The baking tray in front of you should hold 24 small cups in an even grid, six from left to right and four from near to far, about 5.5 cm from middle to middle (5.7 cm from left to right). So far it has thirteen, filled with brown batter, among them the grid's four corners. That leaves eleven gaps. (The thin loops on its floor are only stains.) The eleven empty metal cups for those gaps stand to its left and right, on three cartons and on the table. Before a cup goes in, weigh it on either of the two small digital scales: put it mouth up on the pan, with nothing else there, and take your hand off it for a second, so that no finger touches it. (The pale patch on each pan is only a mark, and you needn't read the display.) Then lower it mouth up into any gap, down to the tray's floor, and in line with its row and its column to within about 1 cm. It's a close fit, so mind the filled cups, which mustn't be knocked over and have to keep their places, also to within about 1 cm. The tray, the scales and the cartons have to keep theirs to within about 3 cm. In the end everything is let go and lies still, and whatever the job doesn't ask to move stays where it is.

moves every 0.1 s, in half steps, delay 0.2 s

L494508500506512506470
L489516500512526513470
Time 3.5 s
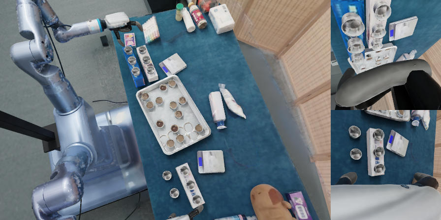C572 R520713215533581548580449531104e451647175 L458714408558569456579466551100e379636402

L487520502515532518488
L487520502517532519500
L487522502517532517500
L486524503517532517500
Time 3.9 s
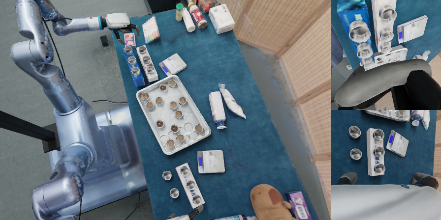C572 R520713215533581548580449531104e451647175 L456716407544577453589471535070e381632402

L486526503517532519500
L487524502517532519500
L487526502517532517500
L487528502515532516500
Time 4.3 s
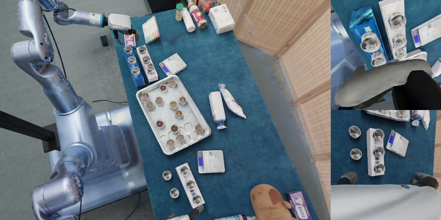C572 R520713215533581548580449531104e451647175 L453721407523586454597480511070e384630402

L487530500515532518500
L489530500513530516500
L496522501509520510500
L496518501506512506500
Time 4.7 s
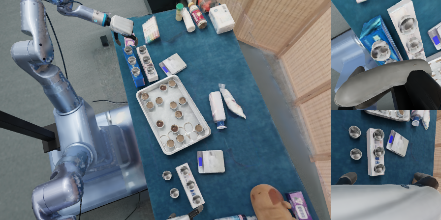C572 R520713215533581548580449531104e451647175 L450727407503592460599491487070e389629402

L496518499504508506500
L496518499504508506500
L498516499503508503500
L498516499503506503500
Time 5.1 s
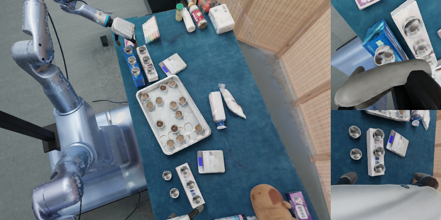C572 R520713215533581548580449531104e451647175 L449730407495593465598497478070e392630403

L497516497503506503500
L499512497501506503500
L498508499
L500502500
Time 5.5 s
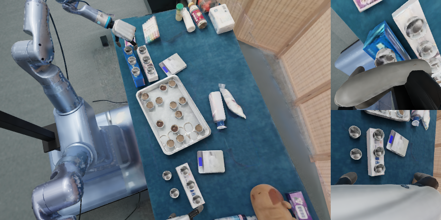C572 R520713215533581548580449531104e451647175 L449733407492594467597499474070e393632403

hold
hold
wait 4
R501504504499496502467 L500508500
R504510508496494505467 L501516498
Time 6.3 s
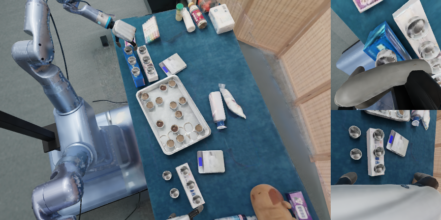C572 R520713215533581548580449531104e451647175 L449734407491594467596500473070e393632403

R505516515493490508486 L501518498
R506520517492486510500 L499518502
R508522520491484512500 L499516504
R508524520490484511500 L499514504
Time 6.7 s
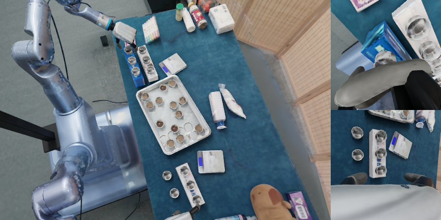C572 R520715217527584547581453536070e453645176 L449736407491594467596499473070e394635404

R507524522490484511500 L499508504502498501460
R508524520491484512500 L499506504502498501460
R508524520491484512500 L499502504500498500477
R508526520490484511500 L499498504500498500488
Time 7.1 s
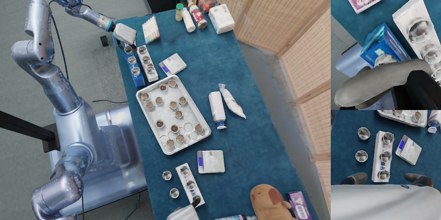C572 R522720221515588544580463547070e457642178 L449738407491594467596500473044e394637404

R507526522490484511500 L506484502500498500488
R507524522490484509500 L512472502500498500488
R508524520490484509500 L540476502502494501490
R506524519492486510500 L565488498502490501490
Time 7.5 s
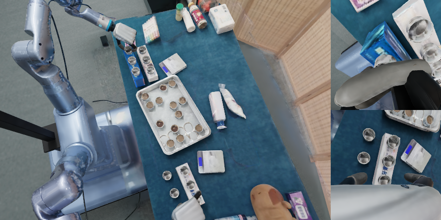C572 R523725226503592540577472558070e462640181 L449737406491594466596500473039e394635404

R504518512494490506500 L555494495500492500490
R502516511495490507500 L551502495500492500490
R503518514495490509500 L560510499502490501490
R505520517493488508500 L573512493500490500490
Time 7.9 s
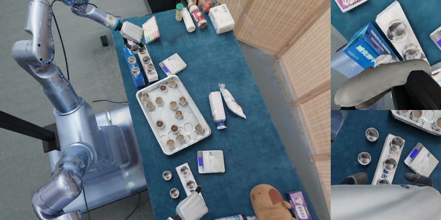C572 R524729228495593536573479565070e466639184 L459734406493594466598500478039e398632403

R505522517493488508500 L572516490500490500490
R503522516493490508500 L570520489500490500490
R503522516495490507500 L568520489497490501490
R503522514495488507500 L569522491499490502490
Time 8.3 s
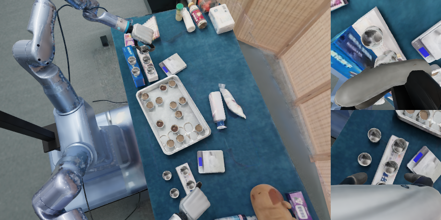C572 R525732231487594531569486571070e469639186 L473737405495594467599500485039e403635403

R503524514493488508500 L570524494500490500490
R505524517493488508500 L567524490498488499490
R503526516494490506500 L565528492500488500490
R503526514494490506500 L568530489499490502490
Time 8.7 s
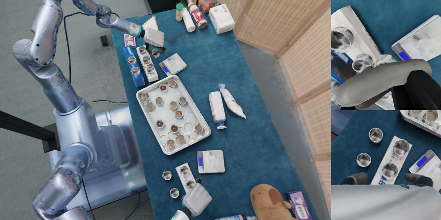C572 R526737234480594526565493576070e473641190 L487741404498594466600499492039e410641402

R502526513495490507500 L566530488497490501490
R503522510496492505500 L561530490498492499490
R499520508497496503500 L550530493499492502490
R501516504 L541526494499494502490
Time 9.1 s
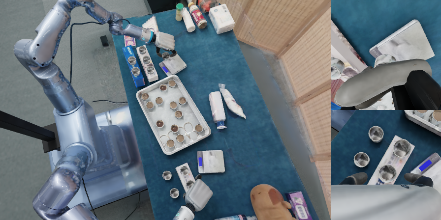C572 R527741236475594522560498580070e476643193 L498746402500594466600499499039e417647401

R501512504499498502500 L534520493497494501490
R501506503 L518512498
L511514498
L511516500
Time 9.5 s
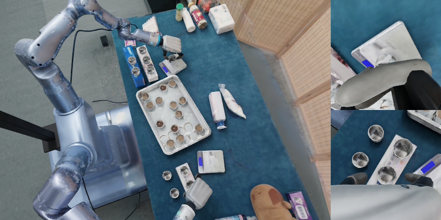C572 R527744237472594520559500581070e477645194 L508751401501594466600500503039e423654397

L510518497502498501490
L509516499
L508512496
L503512499
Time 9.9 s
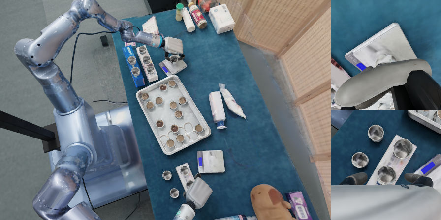C572 R527744237472594520559500581070e477645194 L510754401502594467600500504039e425657396

L500514500
L498512499499500502536
L497508501500500500536
L497502501500500500522
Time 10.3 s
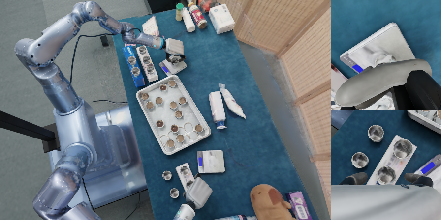C572 R527744237472594520558500581070e477645194 L511756401502594466600500505039e426659395

L497498501500498500506
hold
hold
hold
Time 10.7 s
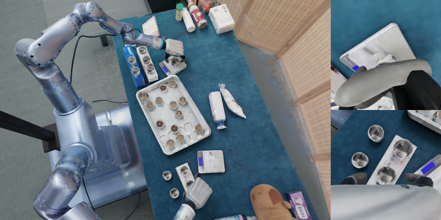C572 R527744237472594520558500581070e477645194 L511756401502594466600500505063e426660395

hold
hold
hold
hold
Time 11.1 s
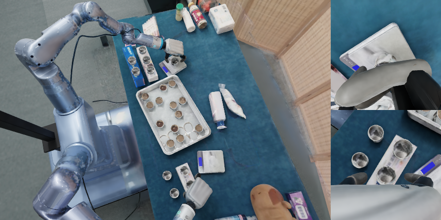C572 R527744237472594520558500581070e477645194 L511756401502594466600499505063e425660395

R500508500 L499500502489500500500
R500516500 L499500504479500499500
R498520499 L498504512485504501500
R497520497 L499502508483506500500
R499516497 L503498503482506498500
R499512497 L501500503484506498500
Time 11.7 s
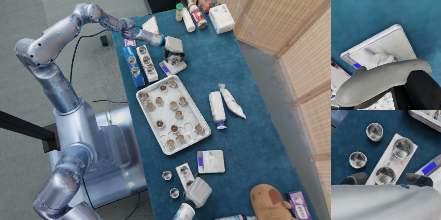C572 R527747238472594520558500581070e478648195 L510756402503587451600501508063e426662394

R499508497500500500460 L501504498492506499460
R497506497500500500460 L501506496501506498460
R499502497500500500479 L500502494500502500477
R499498496500500500489 L498498495500500500489
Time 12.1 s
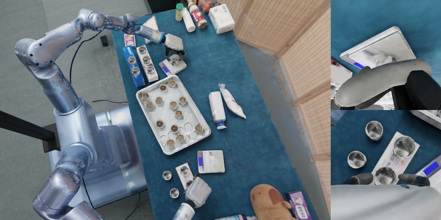C572 R527749238472594520558500581043e478650195 L511756403503582443600500506044e428667391

R501488498500502500489 L498484493500502500489
R504480499500502500489 L497468490498502499489
R517478511500504500490 L494458470500506500490
R529482521498506499490 L487458448500510500490
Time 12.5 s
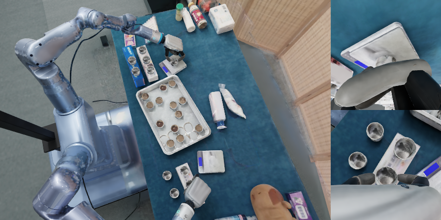C572 R527748238472594520558500581039e478649195 L510754401502582443600500505039e428664392

R525488520500506500490 L489466449498508499490
R529494521500508500490 L485476448496508499490
R535498526500508500490 L480484437497510501490
R538496537500508500490 L477486430497512501490
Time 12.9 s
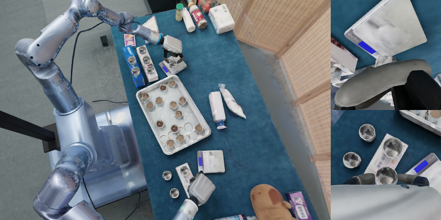C572 R531745241473594521561500579039e479646197 L508747393499583444600500498039e426654396

R524500522500506500490 L488490457497506501490
R524502522500508500490 L486494457497506501490
R531508526500510500490 L480496444500510500490
R539504540502510501490 L478492426498512499490
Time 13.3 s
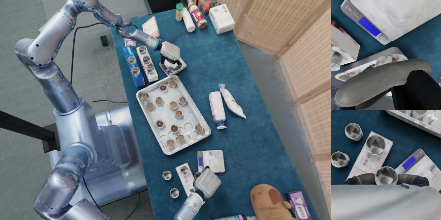C572 R537745247474594522564500577039e481647200 L504745382495582443600500492039e424649397

R523504523 L486496457497506501490
R526506522500506500490 L485498454497508501490
R533512527500508500490 L480500444500512500490
R538510537500508500490 L476498425497512501490
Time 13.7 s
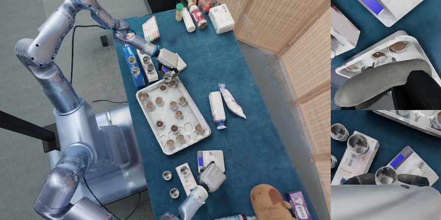C572 R543746252475594523568500573039e483649203 L501745371491582444599500485039e422648398

R524506522 L487500455497506501490
R522510521500506500490 L485500454496506501490
R530516524500508500490 L481504442500510500490
R532518535502508501490 L477504423497514501490
